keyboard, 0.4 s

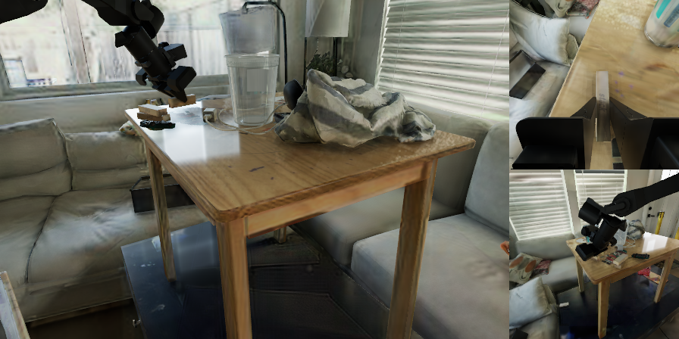R -193 156 847, 40 81 43, 73 -1 -68, 11. Camera 182, -1 39 92, 100 1 0

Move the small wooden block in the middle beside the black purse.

> a2 r21 s7 x5
